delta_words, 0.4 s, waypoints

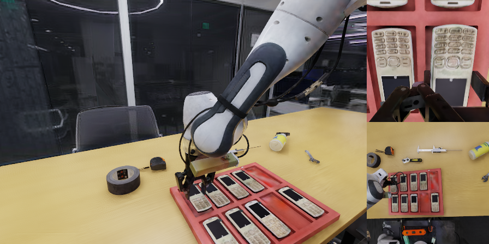R 42 425 500, 0 100 -1, -91 0 -41, 55. Camera 473, 0 31 95, 100 0 0

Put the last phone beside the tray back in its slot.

R left 2 down 2 away 3 ccw 1 close 13
